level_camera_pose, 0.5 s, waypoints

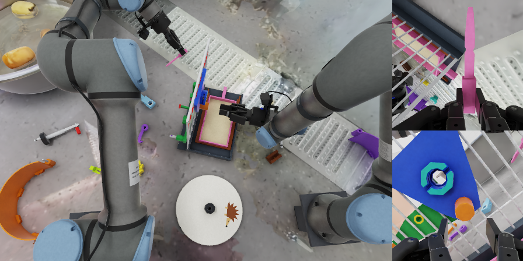R 128 834 393, -98 1 22, 17 64 75, 47. L -32 824 659, 62 67 -42, -5 56 83, 16. Camera 973, 3 94 34, 100 -3 0
R532709348402501522517564575047 L492706415562567458495556583016

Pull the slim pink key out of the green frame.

L484731432516597483492518598000
